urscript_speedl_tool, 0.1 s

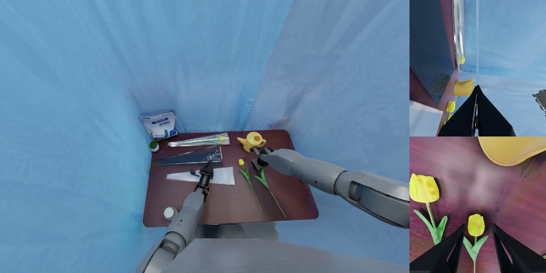R 337 949 344, 3 100 7, 91 -5 40, 53. L 30 902 352, 30 -9 95, -23 -97 -2, 0. Base. Head 0 60. Camera 982, 0 86 51, 100 1 0

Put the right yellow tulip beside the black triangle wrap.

speedl(in_tool([-0.073, -0.021, 0.057, 0.01, -0.16, -0.05]), a=5) # right
rq_move(102) # right
speedl(in_tool([0.000, 0.000, 0.000, 0.00, 0.00, 0.00]), a=5) # left
rq_move(255) # left
set_base([0.000, 0.000, 0.00])
set_head([0.00, 0.00])
